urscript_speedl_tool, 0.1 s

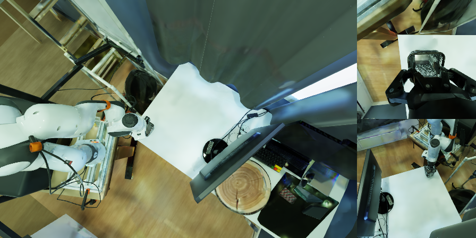R -226 1025 111, -1 100 1, 55 0 84, 61. Camera 1143, 0 99 16, 100 0 0

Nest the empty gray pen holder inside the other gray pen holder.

speedl(in_tool([0.002, -0.006, 0.027, -0.02, -0.02, 0.01]), a=5)
rq_move(2)
